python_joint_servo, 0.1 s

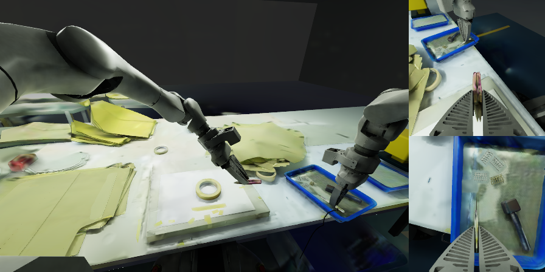R joints 42 -63 -153 -87 79 -56 26, 205 -482 33, 4 0 -100, 44 -90 1, 5. L joints -25 8 145 -69 -89 -12 -52, 244 -135 118, -20 -64 -74, -95 30 0, 18. Base. Camera -243 23 553, 89 -1 -46, -1 -100 0
right.servo_j([0.730, -1.108, -2.667, -1.517, 1.371, -0.986, 0.454])
right.gripper.move(0.005)
left.servo_j([-0.433, 0.147, 2.531, -1.204, -1.548, -0.201, -0.907])
left.gripper.move(0.018)
base.move(0.000, 0.000, 0.000)

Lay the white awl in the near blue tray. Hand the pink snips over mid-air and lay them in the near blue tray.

right.servo_j([0.725, -1.107, -2.665, -1.515, 1.376, -0.981, 0.452])
right.gripper.move(0.000)
left.servo_j([-0.433, 0.142, 2.530, -1.198, -1.549, -0.199, -0.907])
left.gripper.move(0.000)
